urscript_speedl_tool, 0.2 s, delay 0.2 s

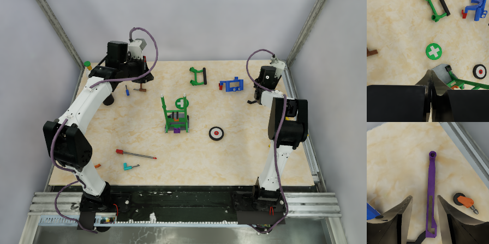R 369 870 697, 42 47 78, 87 5 -49, 37. L -159 703 617, 52 57 64, 85 -30 -44, 0. Camera 946, -3 87 49, 100 4 0

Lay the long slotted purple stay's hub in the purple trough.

speedl(in_tool([0.002, -0.001, 0.001, 0.01, -0.01, 0.02]), a=5) # right
rq_move(148) # right
speedl(in_tool([0.000, 0.000, 0.000, 0.00, 0.00, 0.00]), a=5) # left
rq_move(255) # left
